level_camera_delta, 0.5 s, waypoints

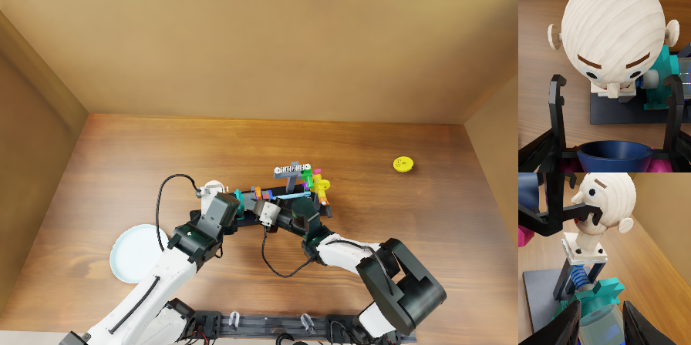R -19 755 305, -85 26 46, 34 -40 85, 32. L -124 729 269, -9 79 61, 99 2 12, 73. Camera 895, 0 87 49, 100 0 0

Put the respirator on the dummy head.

R500500500500500500501 L497486515506498500488
